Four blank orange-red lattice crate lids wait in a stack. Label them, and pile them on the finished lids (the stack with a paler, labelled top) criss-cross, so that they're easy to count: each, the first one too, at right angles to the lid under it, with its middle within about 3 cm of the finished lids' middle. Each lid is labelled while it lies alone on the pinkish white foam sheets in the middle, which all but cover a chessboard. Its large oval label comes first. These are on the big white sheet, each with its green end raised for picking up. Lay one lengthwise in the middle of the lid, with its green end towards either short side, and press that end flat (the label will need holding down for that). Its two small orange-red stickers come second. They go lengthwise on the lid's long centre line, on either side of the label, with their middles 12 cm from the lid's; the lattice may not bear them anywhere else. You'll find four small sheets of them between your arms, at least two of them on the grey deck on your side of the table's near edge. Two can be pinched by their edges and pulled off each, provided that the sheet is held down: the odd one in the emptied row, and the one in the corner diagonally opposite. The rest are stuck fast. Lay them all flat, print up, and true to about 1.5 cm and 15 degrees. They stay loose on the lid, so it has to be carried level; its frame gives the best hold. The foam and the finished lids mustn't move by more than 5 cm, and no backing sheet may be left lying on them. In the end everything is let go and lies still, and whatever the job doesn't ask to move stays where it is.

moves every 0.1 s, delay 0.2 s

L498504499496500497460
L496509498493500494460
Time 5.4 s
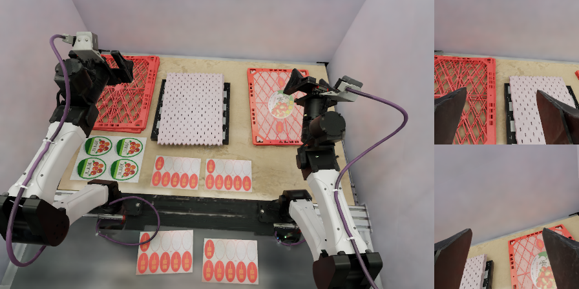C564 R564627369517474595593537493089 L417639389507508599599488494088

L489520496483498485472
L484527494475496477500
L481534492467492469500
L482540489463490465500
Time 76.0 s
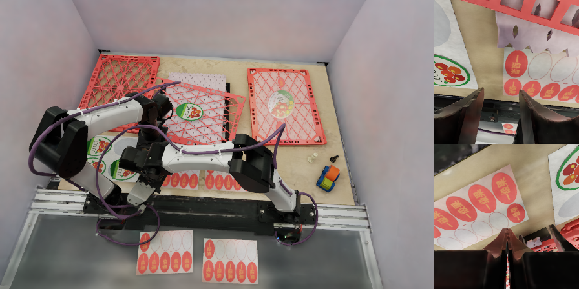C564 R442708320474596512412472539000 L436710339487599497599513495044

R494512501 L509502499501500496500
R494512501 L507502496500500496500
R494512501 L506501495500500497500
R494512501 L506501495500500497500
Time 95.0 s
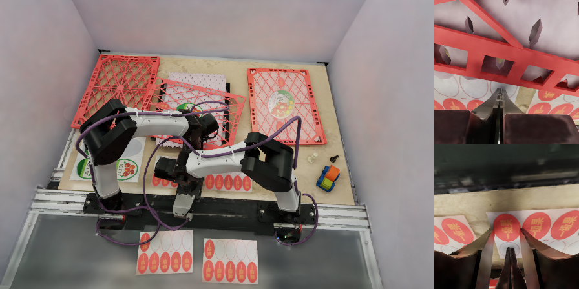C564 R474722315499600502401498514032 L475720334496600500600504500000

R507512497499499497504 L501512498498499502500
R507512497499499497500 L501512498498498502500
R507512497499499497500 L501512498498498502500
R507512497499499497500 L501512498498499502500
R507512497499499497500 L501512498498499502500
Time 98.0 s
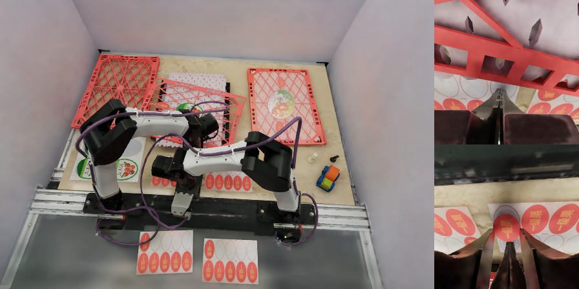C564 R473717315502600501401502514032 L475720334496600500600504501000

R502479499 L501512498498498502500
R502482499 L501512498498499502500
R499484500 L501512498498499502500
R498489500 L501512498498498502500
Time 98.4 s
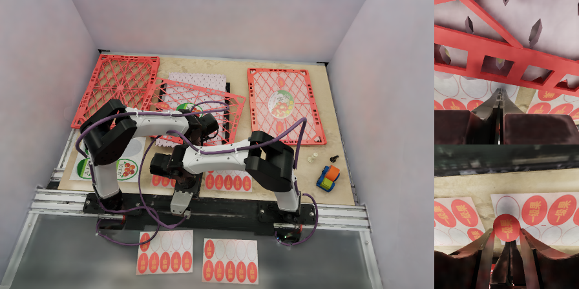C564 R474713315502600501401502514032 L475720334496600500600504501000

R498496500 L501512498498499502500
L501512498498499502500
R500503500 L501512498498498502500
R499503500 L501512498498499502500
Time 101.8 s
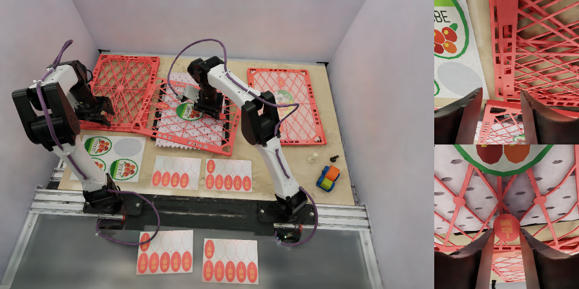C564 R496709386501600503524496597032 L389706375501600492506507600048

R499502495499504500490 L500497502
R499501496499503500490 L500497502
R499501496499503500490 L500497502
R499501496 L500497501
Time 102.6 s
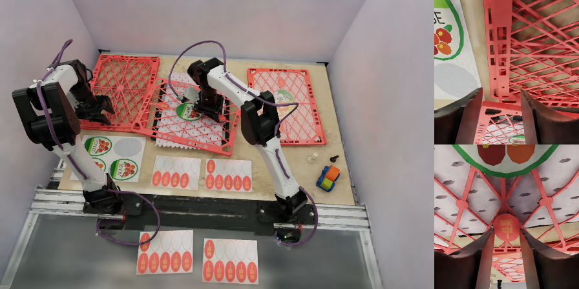C564 R496710385501600502527498596032 L389706377501600494504506600048

hold
R500498501 L502500498
R500498501 L502500498
R500498501
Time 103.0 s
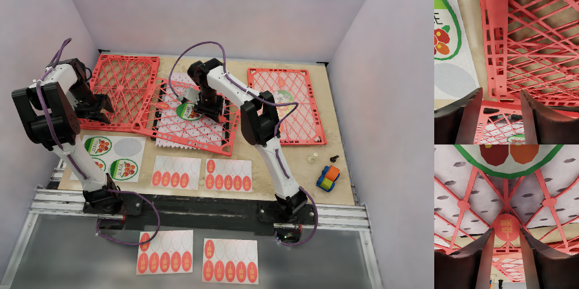C564 R496711384502600501528498596032 L389706377501600494504506600048

R500498501
R500498501
hold
R499502502
R498506503
R498506503500500500514
R498506503500500500508
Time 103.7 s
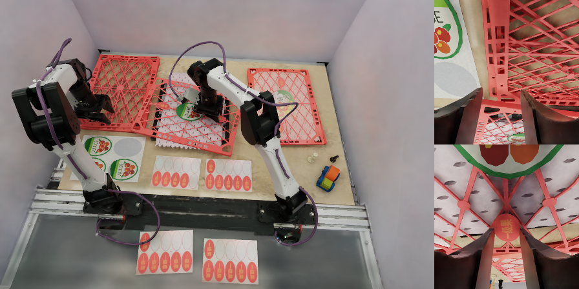C564 R496711384502600501528498596032 L389706377501600494504506600048

R498506502500500500506
R498506502
R498506503
R498505502
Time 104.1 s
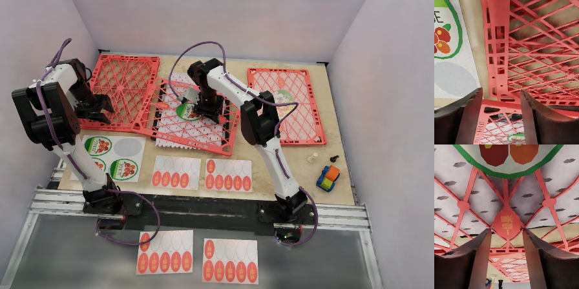C564 R496711384502600502528498596040 L389706377501600494504506600048

R498503502
R498501502
R499500502
R499492501
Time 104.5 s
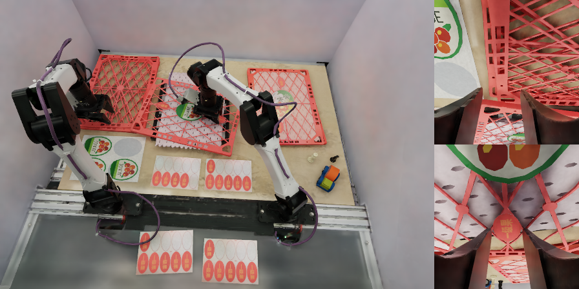C564 R496712384502600501528498596040 L389706377501600494504506600048

R499483501
R488469489501500502500
R478459475
R461461453499500503508
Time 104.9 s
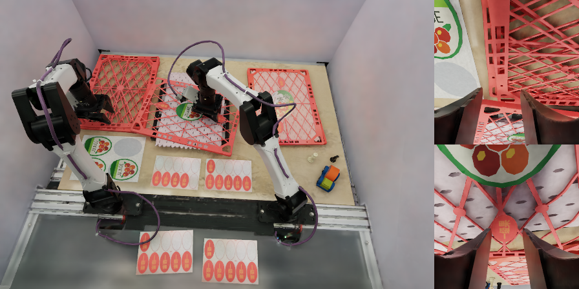C564 R494709387499600505528496596040 L389706377501600494504506600048

R448464438499500504508
R443473428498501506506
R443470429500503508500
R454477446501505507500
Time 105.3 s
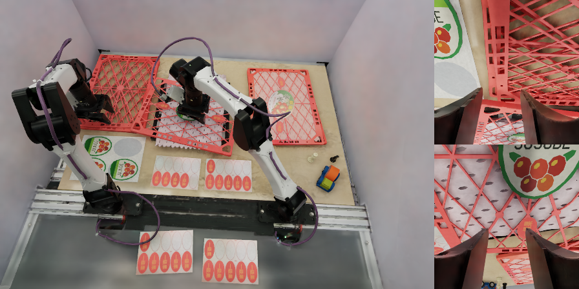C564 R476702373496600505523496597047 L389706377501600494504506600048

R466483462501506506500
R484490482500507503500
R498500495499506500500
R505503502499505499500
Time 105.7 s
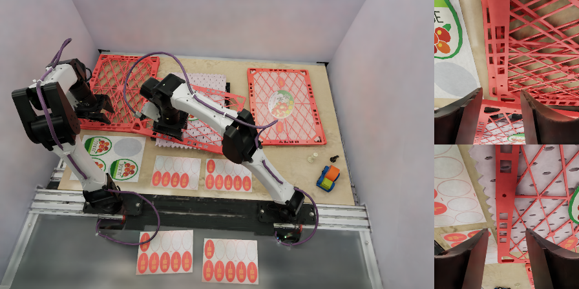C564 R460699357490599505524497597047 L389706377501600493504507600048

R507503502499504498500
R507502502499503498500
R507502502499503498500
R507502502
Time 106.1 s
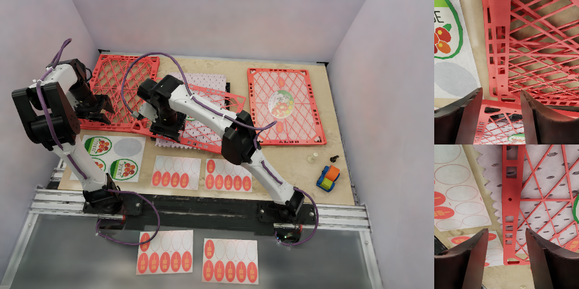C564 R460699357490599505525497597047 L389706377501600493504507600048

R507501502
R507501502
R506501501
R505501499
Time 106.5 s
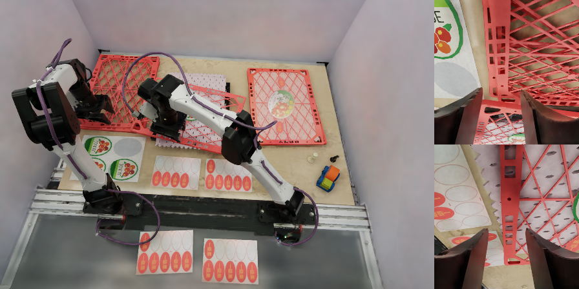C564 R461700358490599505527497596047 L389706377501600493504507600048

R503500498
R502500498
R501498499
hold
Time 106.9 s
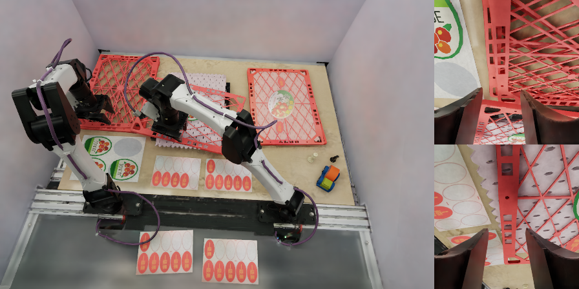C564 R462700358492600504528498596047 L389706377501600493504507600048

hold
hold
hold
R499499501
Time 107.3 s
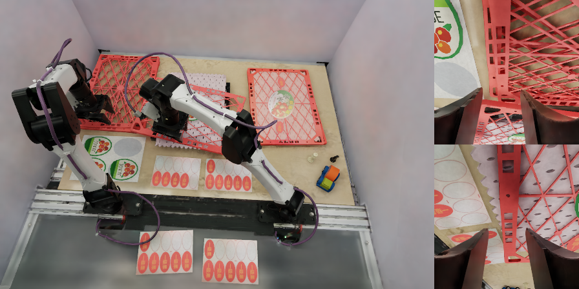C564 R462700357492600504528498596047 L389706377501600493504507600048

R499499502
R499499502
R499499502
R499499501
R495511504502500502500 L498512504502500501500
R492524508502501503500 L497524507504500501500
R494531507 L498530505503500501500
R495526507501501502500 L498529506502500501500
R497517506502501503500 L498525505501500501500
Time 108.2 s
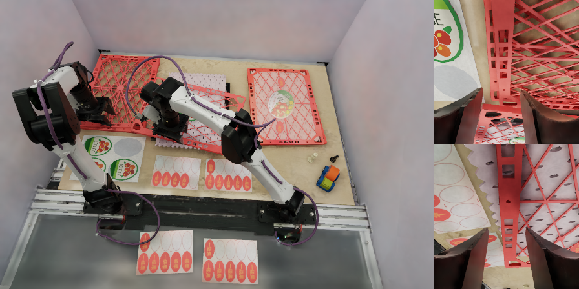C564 R462709357495600503528499596047 L389711375501600494504506600048

R498510505502501503500 L499524502499500500500
R501508502 L499518500
R499499502 L499512501
R499499502 L499508502
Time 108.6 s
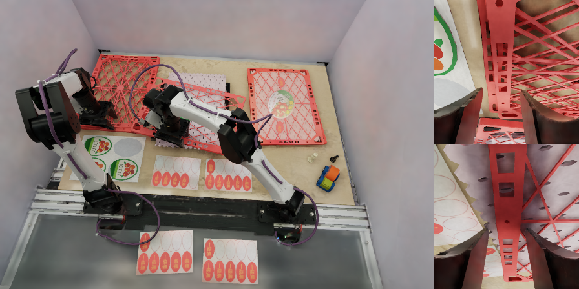C564 R462713358494600503528499596047 L389716375501600494504506600048

R499499502 L499507501
R499498502 L499507501
R499499502 L499507500
R499499502 L499505500
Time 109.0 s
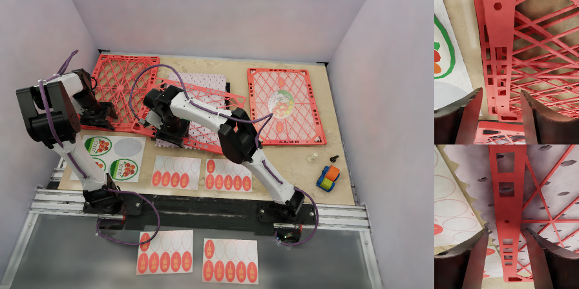C564 R462713358494600503528499596047 L389717376501600494504506600048

R499499502
R499499502
R499499502
R499499502
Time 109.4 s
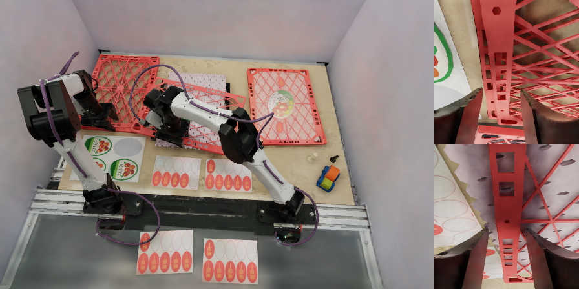C564 R462713358493600504528498596047 L389718376501600493504507600048

R500499502
R499499501
R500499501500499500461 L500499500500500500461
R500499501500499500461 L500499500500500500461
R500499500500499499473 L500499500500500500474
R500499498499499499485 L500499500500500500491
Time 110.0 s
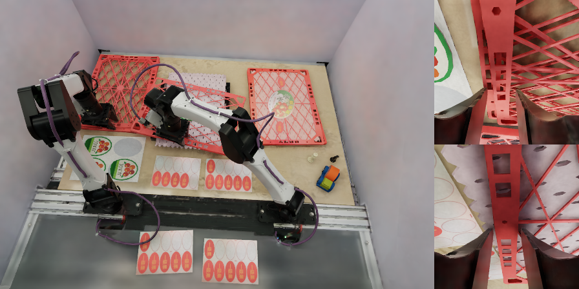C564 R462713359492600505529498596025 L389718376501600494504506600019

R500499498499499499485 L500499500500500500491
R500499498499499499485 L500499500500500500491
hold
hold
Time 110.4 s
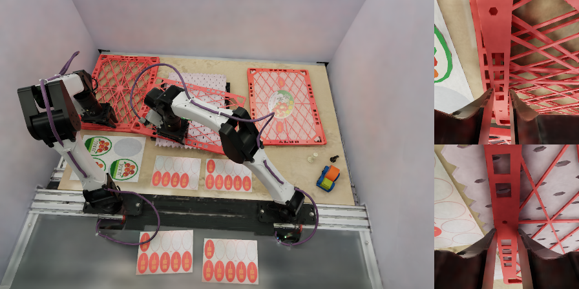C564 R462712359492600505529498596025 L389718376501600494504506600019

R501501499
R502503498
R502499499 L500494501
R501494499 L500490501
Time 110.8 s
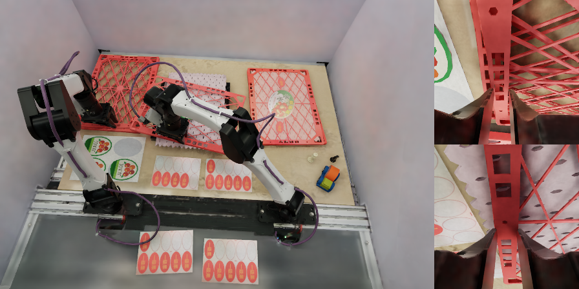C564 R462711359492600504529498596025 L389718376501600494504506600019

R500486500 L500483501
R500480500 L500476501
R501485499 L500478501
R503492498 L499481502
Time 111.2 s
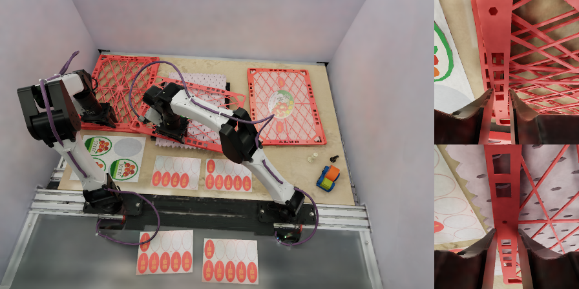C564 R461707359492600505529498596025 L389716376502600492504508600019

R504500498 L499484502
R503501498 L499485503
R502502500 L499486503
L499486503
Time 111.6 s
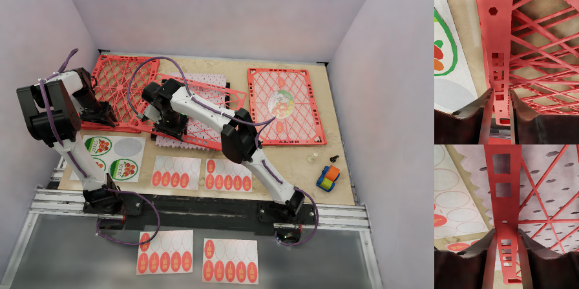C564 R462706359493600504529498596025 L389715376502600491504509600019

L499487503
L499490505503500501490
L498494506503500501490
L499498505
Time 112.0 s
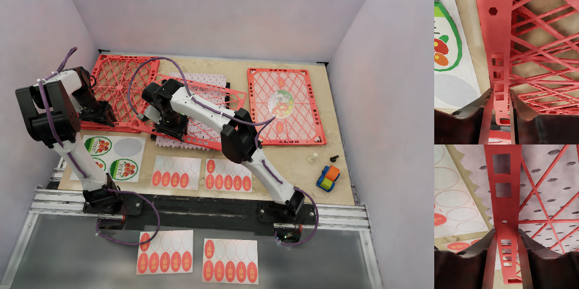C564 R462706359493600504529498596025 L389712375501600492504508600019

L499501502
L500501501
hold
R504493499
R509485499
R520484500 L500498500
R531483501 L500496500
R539480504501499502490 L500492500
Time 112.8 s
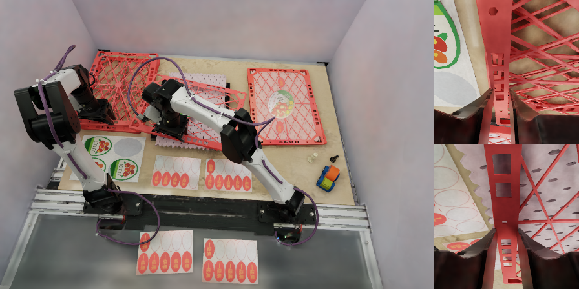C564 R464707358495600503528499596025 L389711376501600493504507600019

R536475510504498506490 L500489500
R537476513505497507490 L500486501
R538481514505496507490 L500485501
R543485515504495506490 L500483500
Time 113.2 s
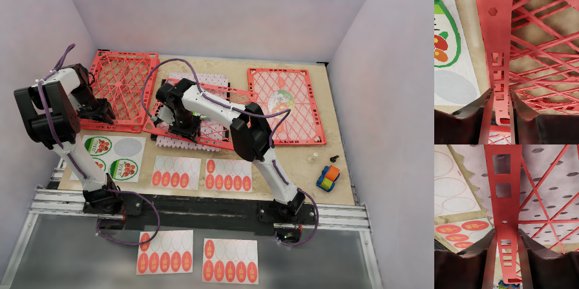C564 R479706358498600500528500596025 L389710376501600493504507600019

R548487516504494506490 L501481498500501500490
R552488518504493506490 L501477495500505500490
R554488518504492506490 L502474492499508500490
R554489518504492506490 L502477487499516500490
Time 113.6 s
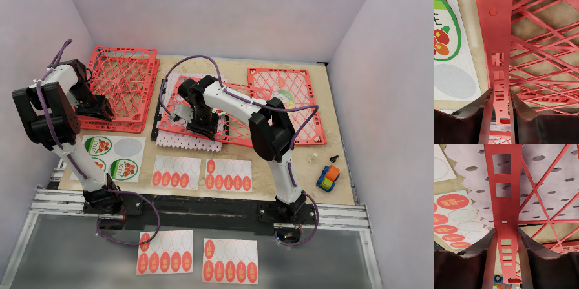C564 R498705361497600500525501597025 L389704376501600494505506600019

R554490518504491505490 L502483483499522500490
R555491517504491505490 L503491480498528500490
R555491517504490504490 L503496481498532500490
R556491516504490504490 L505500484497534500490
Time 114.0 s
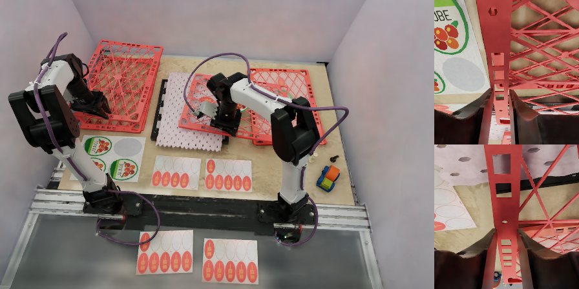C564 R518704365496600500522501598025 L389698374499600495522505597019

R555491516504490504490 L506503487497536500490
R556491515504490504490 L509503491497537499490
R556492515503490503490 L511503495497537499490
R556492515503489503490 L514503500497537499490
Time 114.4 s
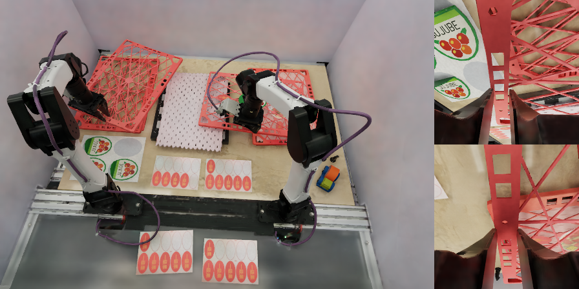C564 R536704368495600500518500598025 L389698372497600495547506588019

R556493514503489503490 L515503505498537499490
R556493512502489503490 L517505510497537499490
R556494512502489503490 L519508512496537499490
R549500511501489502490 L523511515495536499490
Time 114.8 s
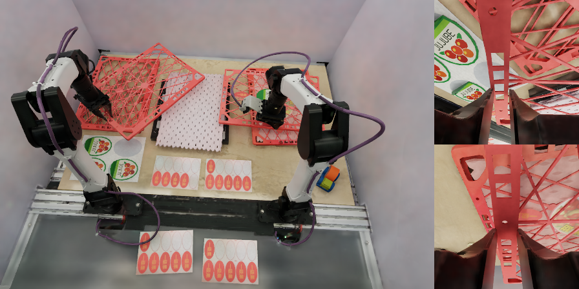C564 R556704373495600502513499599025 L393696373495600498573505568019

R543507513501489502490 L525511516495536499490
R527519512501490503490 L529510518495536499490
R516528510501492503490 L532509520495535499490
R504527509502494503490 L535513520495534499490
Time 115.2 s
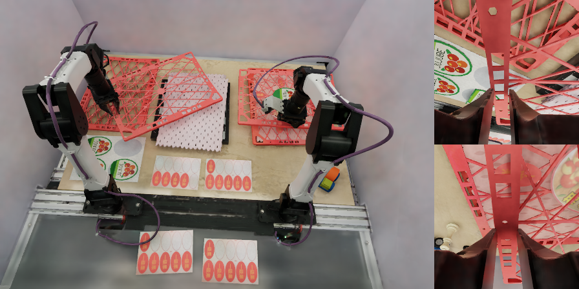C564 R574707374494600501507500600025 L401696381493600501593506536019

R498527506502496503490 L537517519494532499490
R496521505502498503490 L530529513494526499490
R495517504502499503490 L524537508493521499490
R495511504502499503490 L513540502494513499490
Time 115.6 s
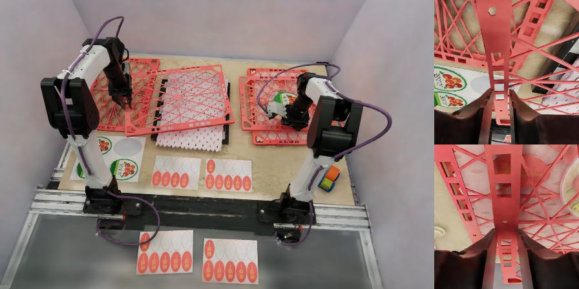C564 R575714375494600500503500600025 L411697388493600503599507510019

R495507503501499503490 L507540501496508499490
R495504501 L503536499496505499490
R494504500 L503532497496504499490
R494503500 L503527497496503499490
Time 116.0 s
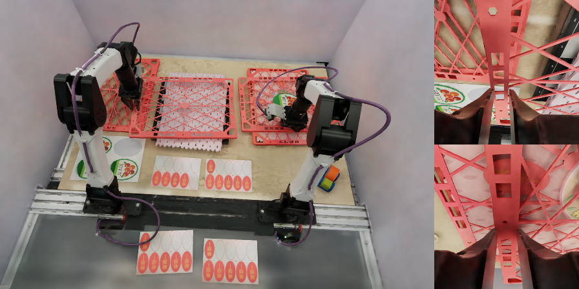C564 R576716376494600502502498600025 L414704389493600502600507500019

R494503499 L503523495495502499490
R496503499 L503520494495502499490
R497503499 L503519493494502499490
R498502499 L503519493494502498490
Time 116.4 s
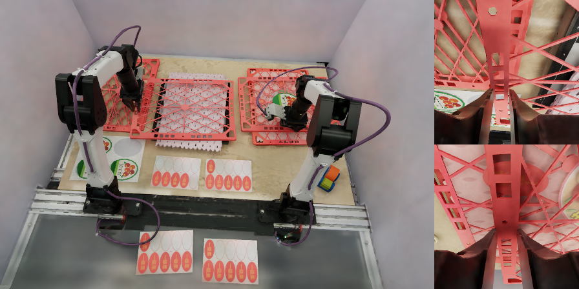C564 R575716376493600502502498600025 L414706390492600503600508500019

R498501499 L503519492494502498490
L503517492494502498490
L503512494496502499490
L501505498
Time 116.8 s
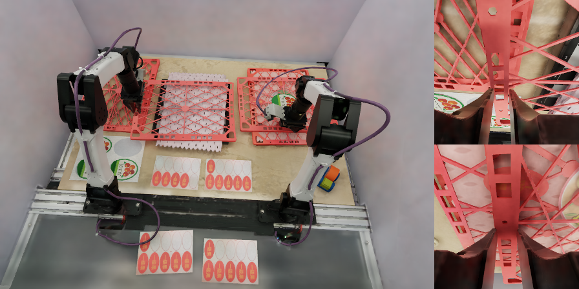C564 R574716376491600502502498600025 L414710389494600499600506499019

hold
hold
R501499500500500499514
R501499500500501499512
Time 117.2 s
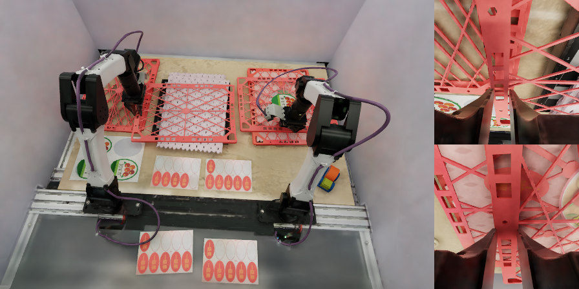C564 R574716376491600502502498600025 L415711388494600499600506498019

R501499500500501499510
hold
hold
R501500498
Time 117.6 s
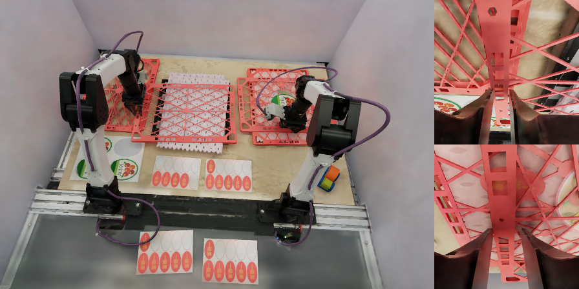C564 R574716377492600503502497600036 L415711388495600499600505498019

R501499498
R501499498
R501488498
R501476498
R484465488502510499500
R467455481507519499500
R443460467511531500540
R428473454512540501540
